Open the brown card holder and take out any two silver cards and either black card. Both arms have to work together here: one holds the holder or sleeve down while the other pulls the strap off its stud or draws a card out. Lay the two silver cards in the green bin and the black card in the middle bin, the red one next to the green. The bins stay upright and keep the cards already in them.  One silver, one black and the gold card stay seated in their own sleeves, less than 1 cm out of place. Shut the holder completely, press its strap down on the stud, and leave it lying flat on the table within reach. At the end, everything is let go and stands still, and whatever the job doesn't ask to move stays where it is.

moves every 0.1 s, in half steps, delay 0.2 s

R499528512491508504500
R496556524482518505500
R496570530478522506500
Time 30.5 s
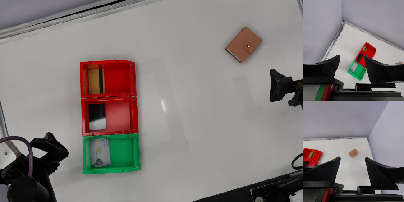C584 R584693289486532594599497516086 L430706242455548575579482559086

R498588537473528509500
R497588534472530511500
R498574529478530511500
R498576531478532513500
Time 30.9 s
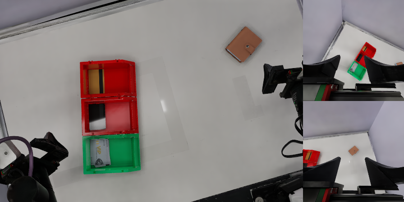C584 R583704294493542591600499508086 L430706242455548575579482559086

R498578531476534512500
R498572529478532511500
R498576531477532510500
R498568531478534513500
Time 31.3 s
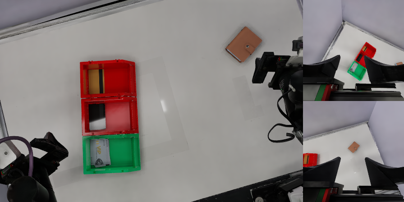C584 R582717299502553585600503495086 L430706242455548575579482559086

R498552529482532512500
R497550532482534512500
R499554535482536512500
R501548534485534510500
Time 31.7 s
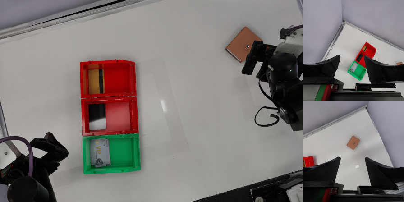C584 R581731303510566575598505482086 L430706242455548575579482559086

R501558534481534509500
R504562532479536509500
R506552533481534509500
R508560531479536509500
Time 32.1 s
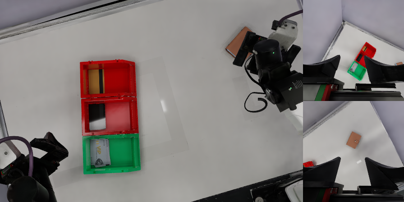C584 R579743308516574565595506470086 L430706242455548575579482559086

R509564529477536508500
R505556526479534509500
R503564528477534508500
R502564521477532510500
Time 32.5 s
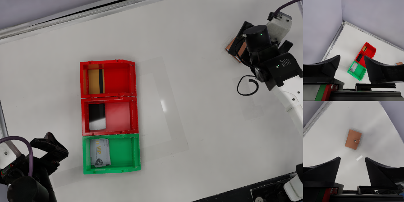C584 R579754314522582553589505456086 L430706242455548575579482559086

R501558521477530510500
R504540509483524508500
R505530505484520506500
R504522501486518505500
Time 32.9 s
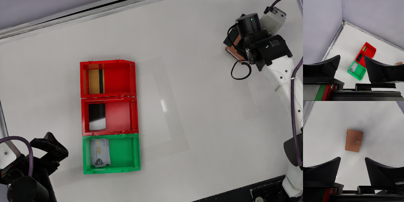C584 R578766319525588541583503444086 L430706242455548575579482559086

R502520509488518505500
R505526505487516503500
R507524498487514503500
R507518498487514503500
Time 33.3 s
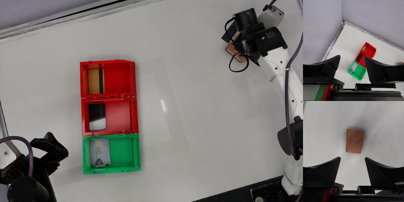C584 R577770321525590535579502439086 L430706242455548575579482559086

R507512498489512501500
R506510502491512502500
R509514496489512501500
R510510494491510502500
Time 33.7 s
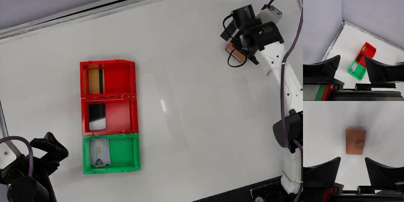C584 R577774322525592531576501435086 L430706242455548575579482559086

R510504494494508500500
R510498492494508500500
R508496494496506499500
R508496494496506499500
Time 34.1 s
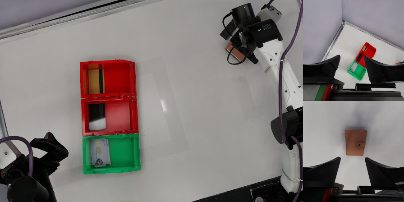C584 R577776323525593528575500434086 L430706242455548575579482559086

R508498494496506499500
R507498496
R507498498
R505500497
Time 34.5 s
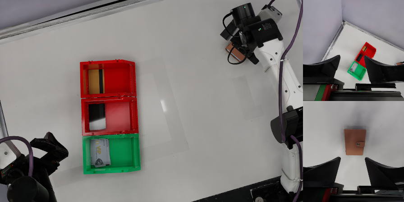C584 R577775322525593527574499432086 L430706242455548575579482559086

hold
hold
hold
R503516503
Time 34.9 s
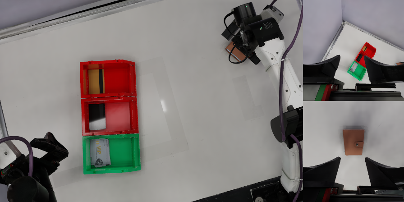C584 R578775322526593525573498431086 L430706242455548575579482559086

R509532505499498502500
R513548506
R517556507498500501500
R510538509
R501530511
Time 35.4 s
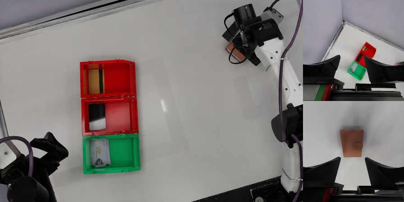C584 R580780321527594523572497430086 L430706242455548575579482559086

R497534505
R496532501499494502500
R496532499499494502500
R498530499
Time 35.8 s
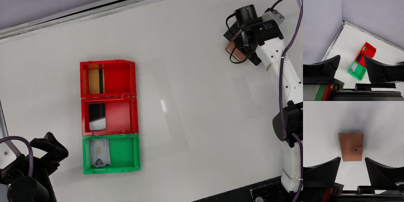C584 R581783322526594524571498429086 L430706242455548575579482559086

R498532499
R498528501
R499528502
R500532500
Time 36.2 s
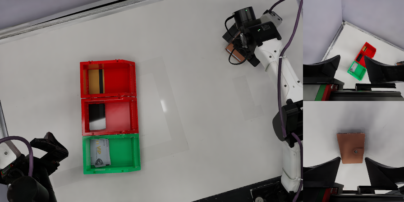C584 R581786322526594524571498429086 L430706242455548575579482559086

R501530496498494499500
R501526496496494499500
R501518498498494499500
R501514498
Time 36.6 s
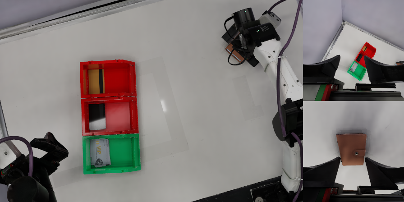C584 R581789323526594524571499429086 L430706242455548575579482559086

R500510500
R501510498
R501510496
R501506496
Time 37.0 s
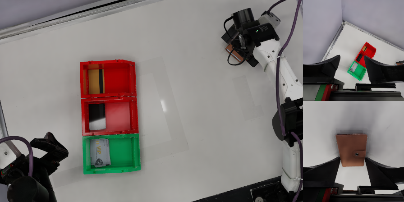C584 R581790323526594524571499430086 L430706242455548575579482559086

hold
hold
R499500498498500499494 L529510502493504494500
R499500498498500499494 L557522503489510489500
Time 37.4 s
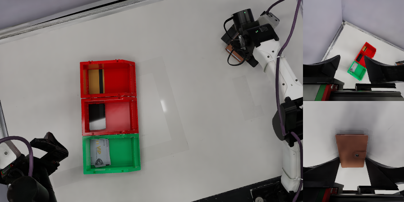C584 R581791323525594524573498431086 L430706242455548575579482559086

R499500496498500499487 L581530505484514483500
R501482498498502499487 L588532505482514481500
R501466498500502500488 L584530502480510480500
R501450498498502499491 L583530500480508480500
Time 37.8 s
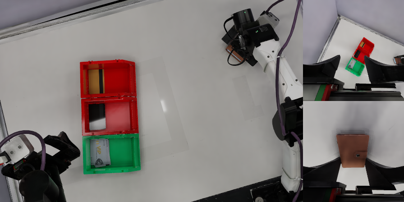C584 R581791323525594525573499431077 L439710244463555575582481554086

R493448479500490500494 L583534498480508480500
R486448461504480501494 L582536497480508480500
R481456441504470501504 L582536497480508480500
R475442439510466503500 L581536499480508480500
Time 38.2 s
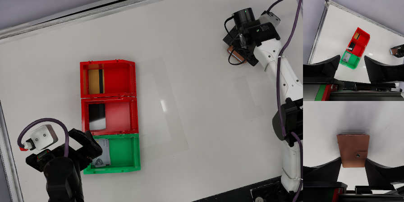C584 R582790319525595520574494433075 L455717245477566571585478548086

R463440446513460506500 L585536500481510478500
R456442457517458507500 L587536501481510478500
R457446459518458509500 L589538501480512476500
R459448460518460509500 L591538502480512476500
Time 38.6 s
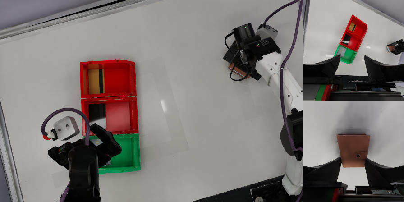C584 R581788306523595520583491444075 L466723245485574566586476546086

R460452458516460509500 L591538502482512476500
R460456458516460509500 L591540500482512476500
R458460457516460509500 L591540500482514476500
R459462454514460508500 L589542501480514476500
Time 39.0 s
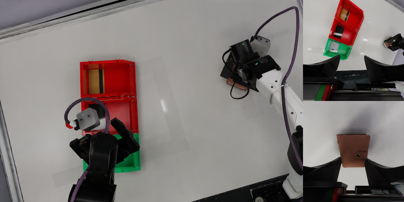C584 R577786296518596524592493461075 L479730245497581558586473542086

R459464454514460508500 L591546502480514476500
R459466454514460508500 L592548504480514474500
R459470454514460508500 L594544505482514474500
R459474452514460508500 L594546507482514474500
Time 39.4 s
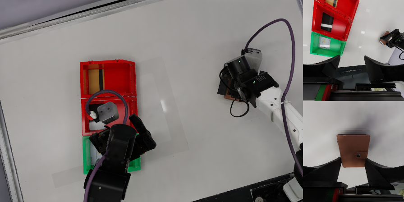C584 R573785283511596527598494481075 L492738245510588547587469539086

R459476452514462510500 L594548507482516474500
R459478452512462509500 L594550507482516474500
R457480451512462509500 L594548507483516472500
R457484451512462509500 L594548505483516472500
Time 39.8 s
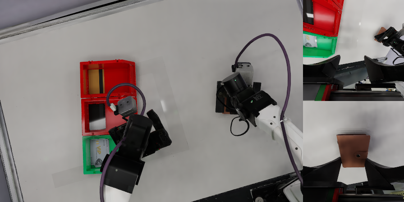C584 R570786272505596528600495499075 L505747246522590537586464536086

R458488449512462509500 L594548505481516472500
R459488454511464511500 L590546504482516474500
R460486462511468511500 L582538504484514475500
R462486473511472511500 L571524505490512477500
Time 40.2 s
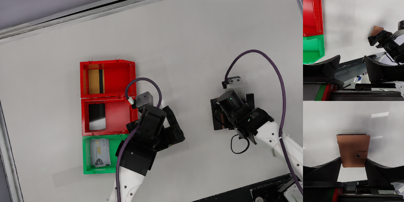C584 R567787262500596529599495516075 L515755246531591527585460534086

R464486480509476511500 L562510508494510478500
R466486487509480511500 L554502508495508480500
R469484492509484511500 L548502507496508484500
R473488499509490511500 L536498504497506487500
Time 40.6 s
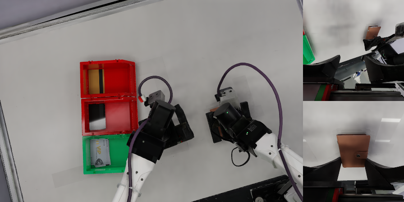C584 R565788255496596529596496529075 L523762246539590519584457533086

R475492508509494511500 L527494501499504489500
R476494512509496511500 L520488501500502492500
R476496512508496510500 L516488502500502494500
R476498512508496508500 L515490500500502494500
